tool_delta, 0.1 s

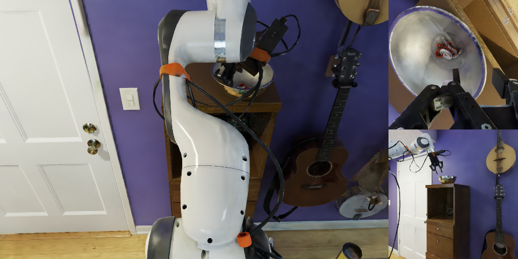R 109 487 748, 15 91 39, -55 41 -73, 46. Camera 1199, 0 68 74, 100 0 0

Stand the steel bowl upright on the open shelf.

R501514499502504484501
